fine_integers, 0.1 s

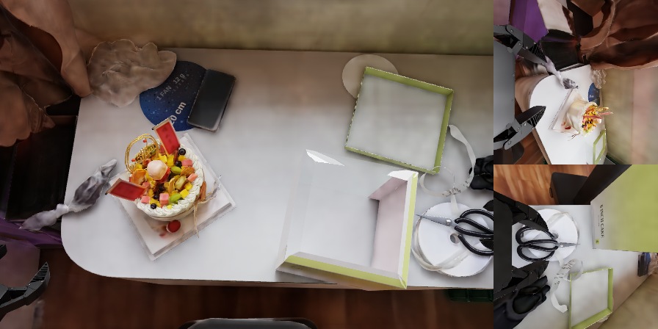R 301 -530 77, 17 52 -84, 95 -30 1, 71. L 260 436 122, 74 -32 -59, -38 -92 3, 94. Camera 164 -3 992, 30 -1 -95, -2 -100 0
30144,-52973,7729,-22008,-16205,-6612,7101,25975,43555,12245,25857,-4959,13124,9440

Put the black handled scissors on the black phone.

29928,-52965,5638,-22078,-16063,-6550,4686,25975,43555,12245,25857,-4959,13124,9440
